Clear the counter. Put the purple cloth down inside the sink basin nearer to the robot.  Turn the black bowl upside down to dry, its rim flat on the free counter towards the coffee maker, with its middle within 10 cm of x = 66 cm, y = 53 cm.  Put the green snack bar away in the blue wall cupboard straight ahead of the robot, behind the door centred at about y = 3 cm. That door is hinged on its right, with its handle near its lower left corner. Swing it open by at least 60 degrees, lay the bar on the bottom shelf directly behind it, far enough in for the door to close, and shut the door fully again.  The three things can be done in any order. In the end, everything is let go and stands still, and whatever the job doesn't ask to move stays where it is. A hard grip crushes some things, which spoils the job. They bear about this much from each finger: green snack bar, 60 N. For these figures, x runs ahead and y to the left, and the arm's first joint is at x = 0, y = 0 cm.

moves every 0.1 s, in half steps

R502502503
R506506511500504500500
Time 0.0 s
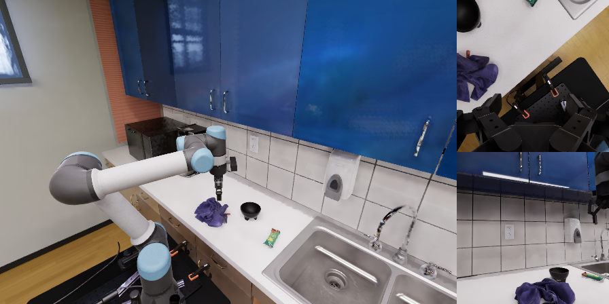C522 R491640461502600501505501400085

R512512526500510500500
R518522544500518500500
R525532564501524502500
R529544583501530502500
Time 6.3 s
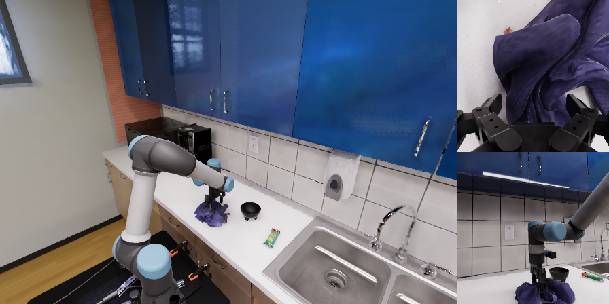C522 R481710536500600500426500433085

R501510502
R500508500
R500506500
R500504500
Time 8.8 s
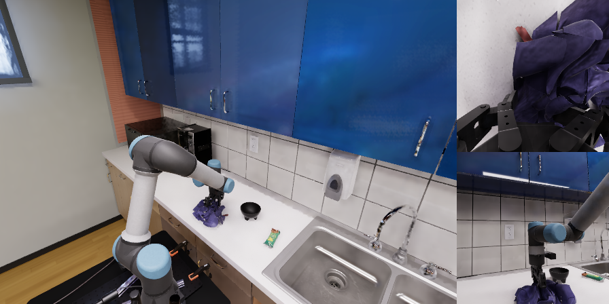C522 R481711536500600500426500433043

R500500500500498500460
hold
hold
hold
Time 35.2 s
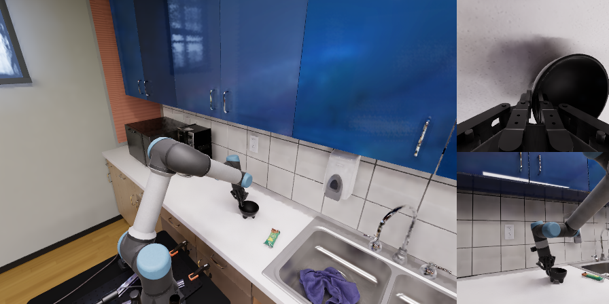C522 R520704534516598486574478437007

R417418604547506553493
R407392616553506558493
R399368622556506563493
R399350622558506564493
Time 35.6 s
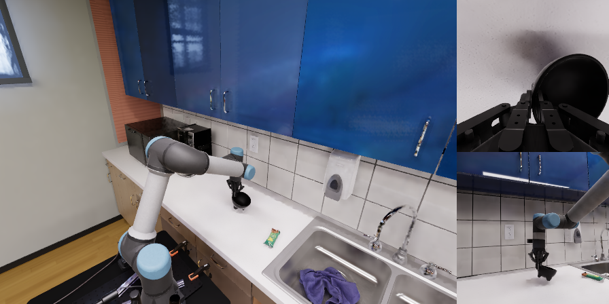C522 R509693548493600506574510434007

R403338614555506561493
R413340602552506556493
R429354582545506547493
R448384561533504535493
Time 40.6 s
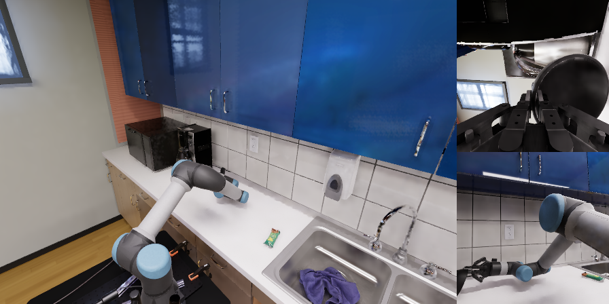C522 R449687617416485552488599508006

R510530493
R517526490499504498493
R517518490
R522516486
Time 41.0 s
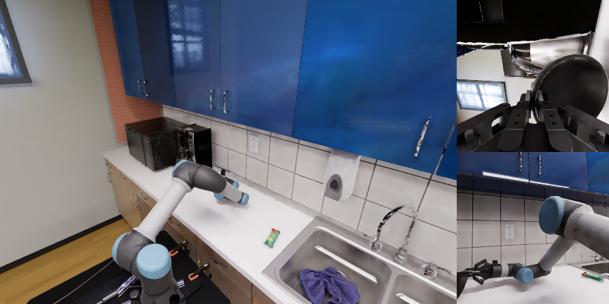C522 R450690617416486552488599508007

R525518484498504501493
R525518484
R527520483498504501493
R525524484
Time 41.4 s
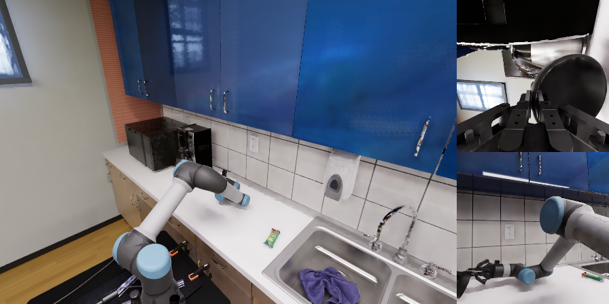C522 R452690615417485553488599509007

R525526484497506500493
R522526486496504501493
R520528487493504498493
R516530488492504496492
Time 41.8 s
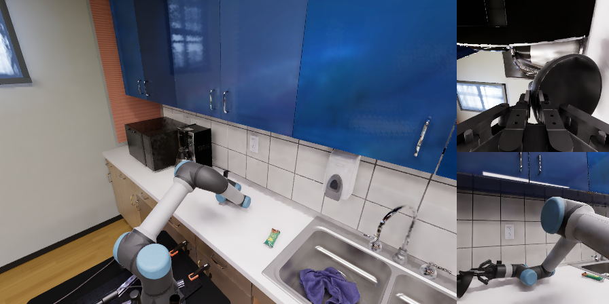C522 R455691614417485554488599510008

R514530489492504493492
R512532489491504492491
R510532490491502492491
R508532491488502491490
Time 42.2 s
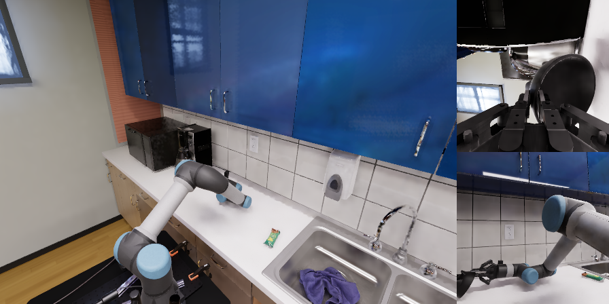C522 R456692613418488556491599508010

R508532491488502491490
R508530491488502491490
R506530491488502491490
R506530491490502493490
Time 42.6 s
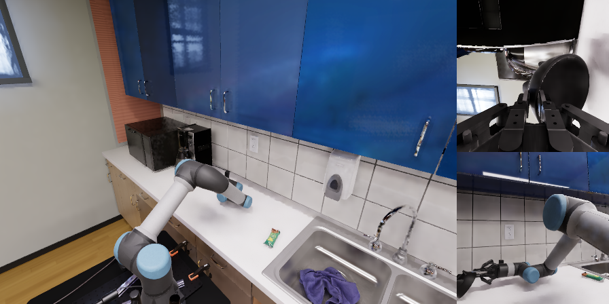C522 R457693612418492556494600506012

R506530491490502493490
R506528491490502493490
R504526492491502494490
R504526492492502493490
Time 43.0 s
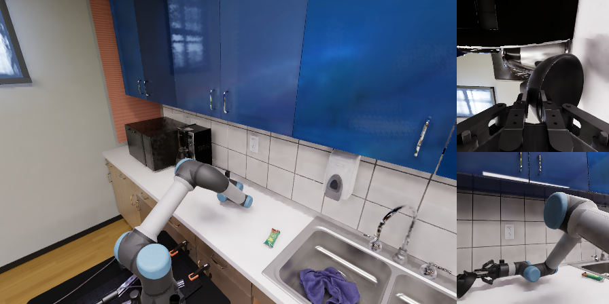C522 R458694612418495557497600504014

R504526492492502493490
R505526494492502493490
R505526494490502493490
R505526494490502493490
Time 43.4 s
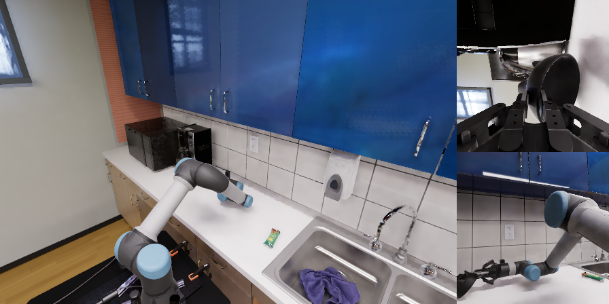C522 R459695611418498557500600503015

R504524492490502493490
R504524492491502494490
R502522493492502496490
R501520494495500496490
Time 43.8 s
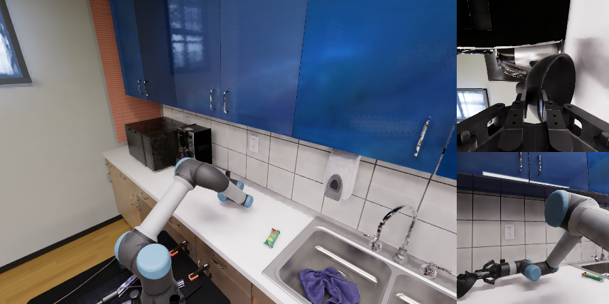C522 R459695611418501558502600500016

R501520494
R501520494
R499520496
R499518496
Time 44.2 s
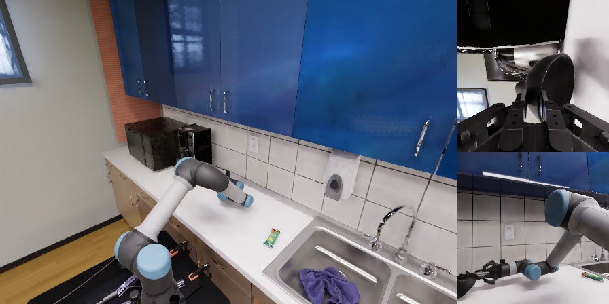C522 R459696611418502558502600500016

R499518496
R499516496
R499516496
R499516496
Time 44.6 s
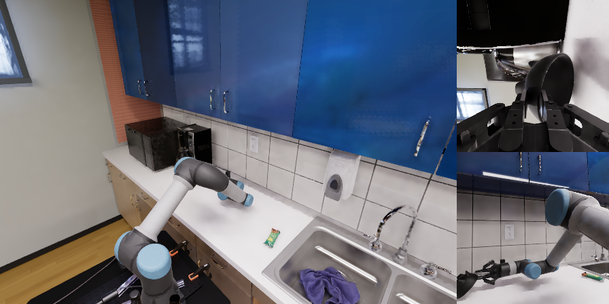C522 R459696611418502558502600500016

R499516496
R499516496
R499516496
R499516496
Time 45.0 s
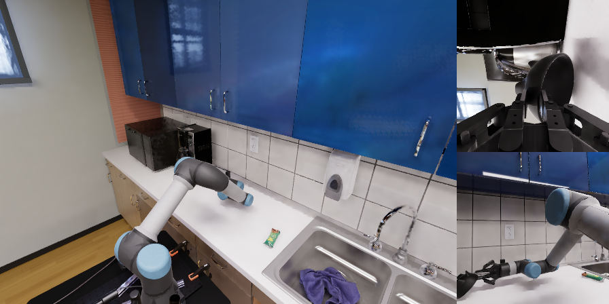C522 R459696611418502558502600500016

R499516496
R499516496
R498516497491500494540
R496514498487500490540
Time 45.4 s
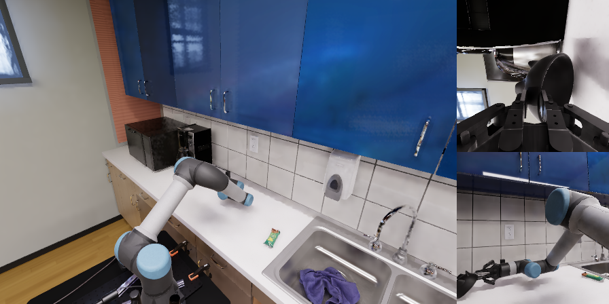C522 R459696611418502558503600500017

R494514499484500482540
R493512500482498479540
R490510503478498474540
R488504504479496471540
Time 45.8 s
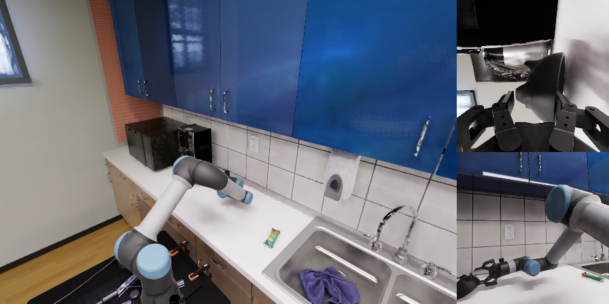C522 R458698611419513557511599492055

R488502504477496465532
R489504506475494463528
R491512504473494460525
R492518503475494459513
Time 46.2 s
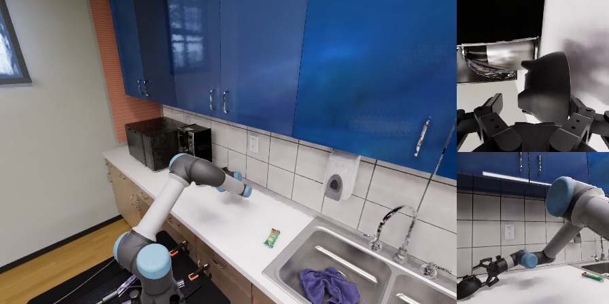C522 R457700612421531552526595483083

R494522502473492457500
R496526501473492457500
R497526500476492458500
R496526498476492458500
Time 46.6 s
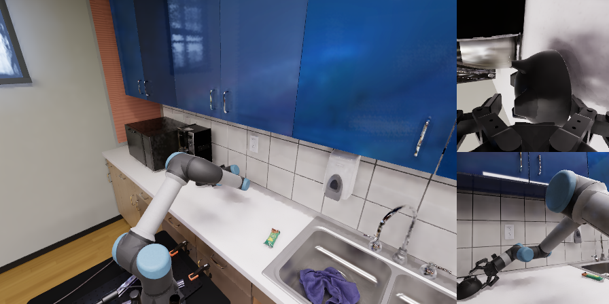C522 R456704612426550545542587473085

R496524498479492461500
R497522500480492463500
R500518497481492464500
R504512495481492464500
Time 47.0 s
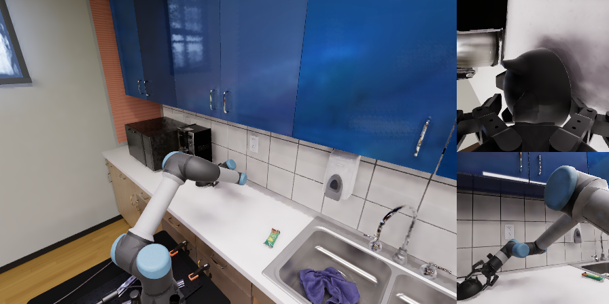C522 R456708611434565538556576468085

R507506492481492464500
R510502490481492464500
R515500486481492464500
R520504483482494466500
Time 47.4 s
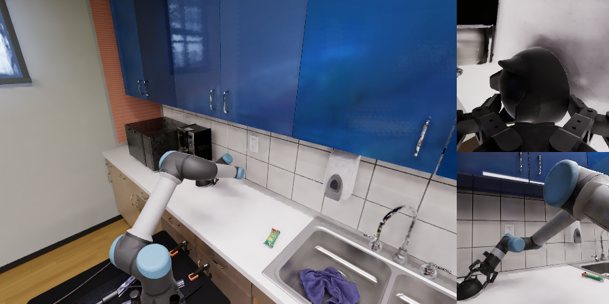C522 R457707611443576531568565465085

R523504481484496472500
R526506478486498478500
R526508478487500482500
R529504476490502487500
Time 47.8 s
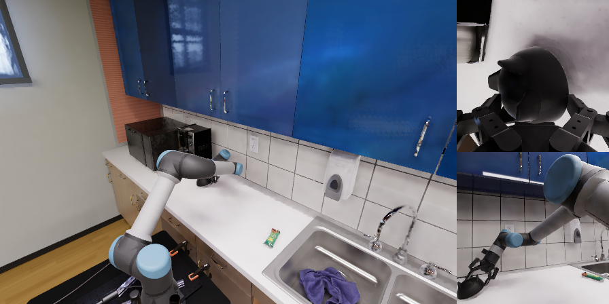C522 R459706610450582527574557463085

R531496475491502492500
R526498478494502495500
R526490478495504496500
R526482481
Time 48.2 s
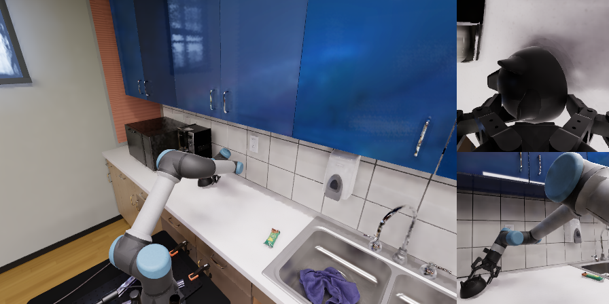C522 R461705608453584525575554462085

R521478485
R516480488
R511486492
R508490494
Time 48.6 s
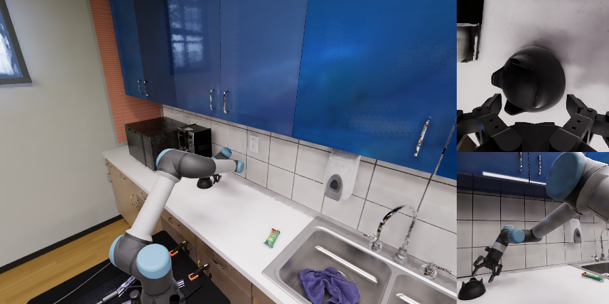C522 R463703607453585525575553461085

R506494495
R505496496
R503498498
hold
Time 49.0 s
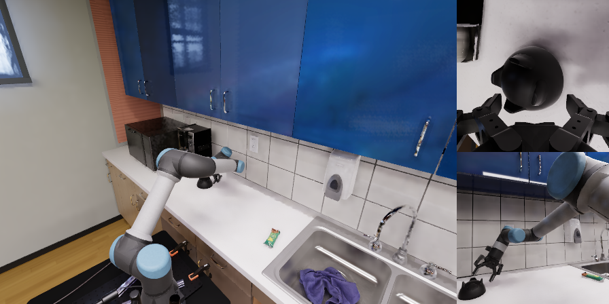C522 R464702606453585525575553460085

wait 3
R503490498502502499500
R516460491508504494500
R533416478518506484500
R553362461527510473500
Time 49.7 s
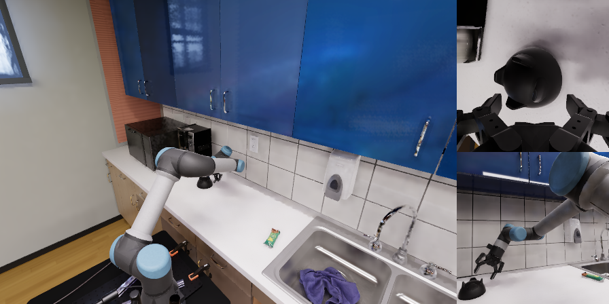C522 R466698605456585528576552461085

R570312436537514463500
R579268409547520453500
R563310421539518461500
R561292398542522456500
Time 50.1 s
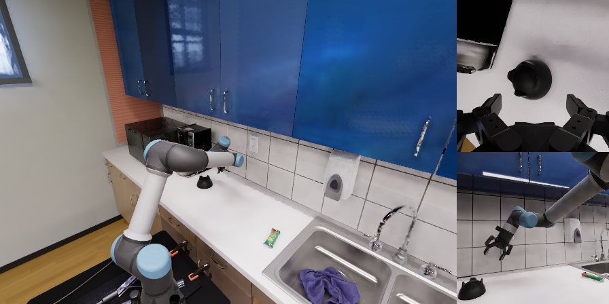C522 R474674596473585545582545464085

R558278373546524451500
R543324393537520460500
R538306367542524456500
R530302346545526454500
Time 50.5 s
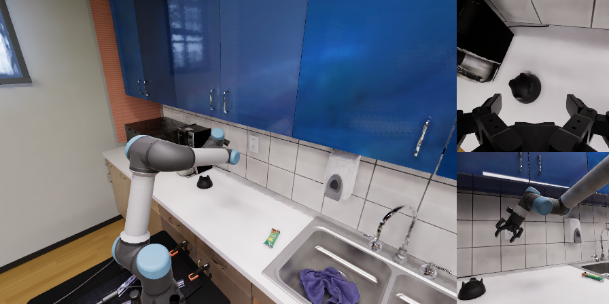C522 R480650582493579561586536463085

R520344373537522463500
R514340355540524460500
R504348348540526460500
R498356342540526460500
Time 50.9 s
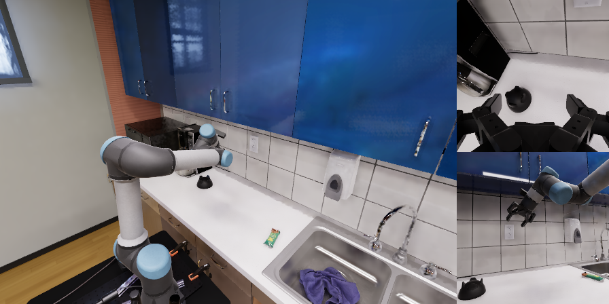C522 R482630565512567573587528460085

R493376353538524464500
R492406382530518473500
R493440420519512481500
R495468454512508489500
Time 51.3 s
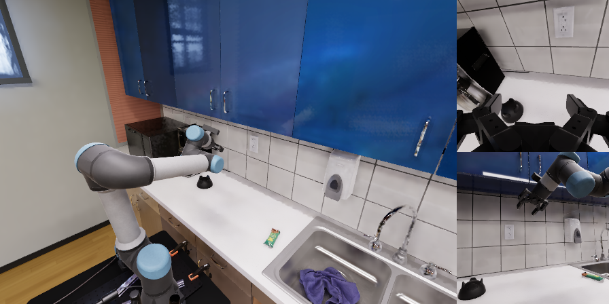C522 R482617550526555580587522456085

R498484477506504495500
R500494490
R499498496
hold
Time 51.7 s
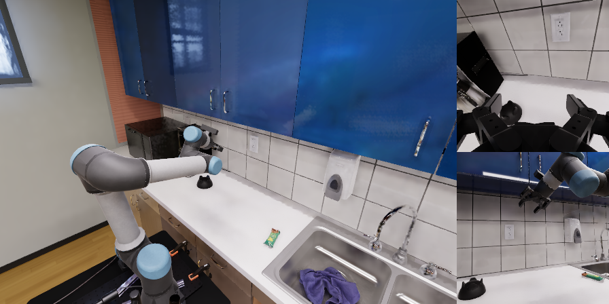C522 R481616548528552580587522455085

hold
hold
R518418477512506483500
R540234403542520446500
R539238404542520446500
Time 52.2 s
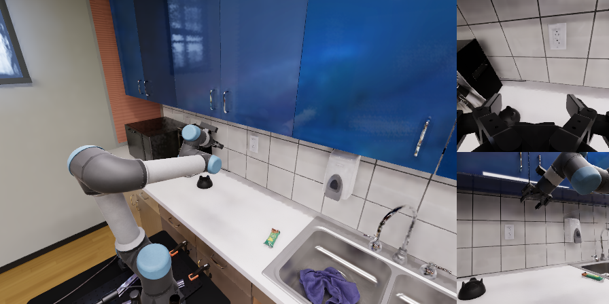C522 R483606545534545582587518454085

R530274416537518455500
R508178347553526433500
R500246373542522446500
R497296395532518456500
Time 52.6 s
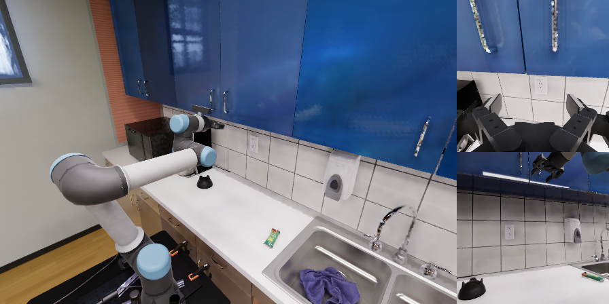C522 R486573530549520585585507448085

R482294381534518455500
R483354413523514468500
R485394436518510477500
R490434460511506484500
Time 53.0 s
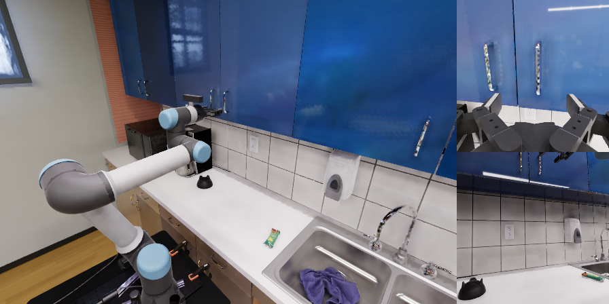C522 R485554520556503583583501444085

R495464479506504491500
R497480490
R499488496
R499492498
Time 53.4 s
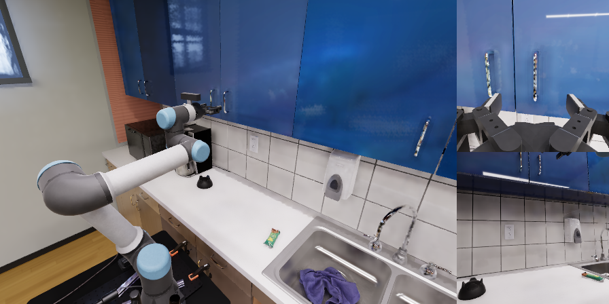C522 R484551517557500582582500443085

R500496500
hold
hold
hold
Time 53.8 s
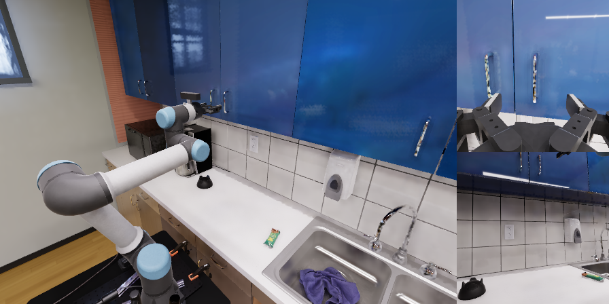C522 R484550517557499582582499443085

R500504503
R500504503
R500504503
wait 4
R518498521
R556496568
R591496617
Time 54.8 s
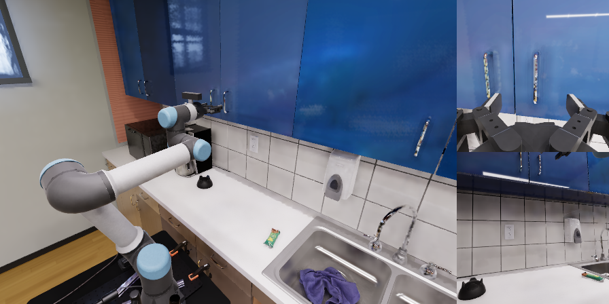C522 R486551521557500582582500443085

R599498631
R580500605
R552502571
R529500539
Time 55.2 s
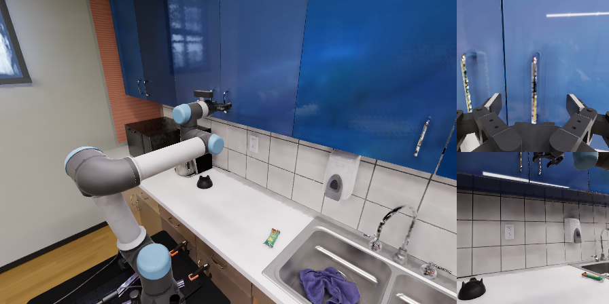C522 R496551534557500582582500443085

R514498519
R506496508
R504496502
R502496499
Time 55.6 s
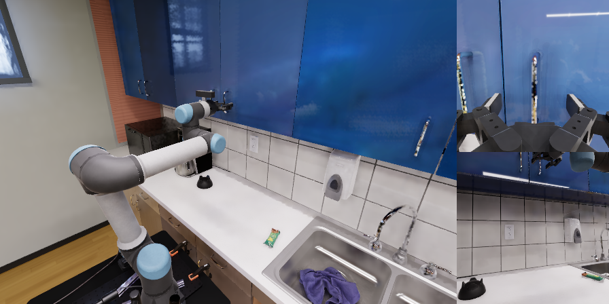C522 R498551536557500582582500443085

hold
hold
hold
R499500498500500500460
